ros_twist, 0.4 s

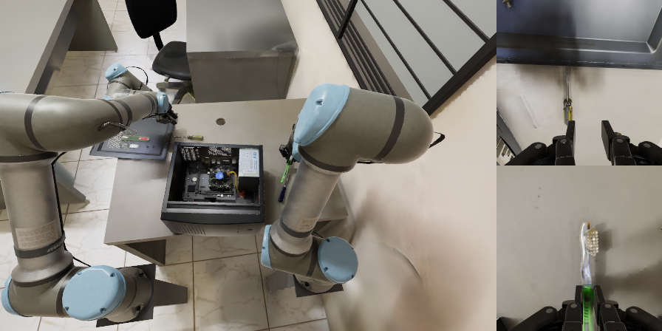R 466 -337 51, 0 0 -100, -48 -88 0, 15. L 710 184 105, -4 -51 -86, 100 -8 1, 32. Camera -59 -14 980, 48 -12 -87, -13 -99 6

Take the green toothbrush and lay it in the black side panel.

right_twist: {linear: {x: 0.000, y: 0.000, z: 0.000}, angular: {x: 0.00, y: 0.00, z: 0.00}}
right_gripper: {position: 0.000}
left_twist: {linear: {x: -0.073, y: -0.408, z: 0.095}, angular: {x: -0.12, y: 0.01, z: 0.15}}
left_gripper: {position: 0.032}
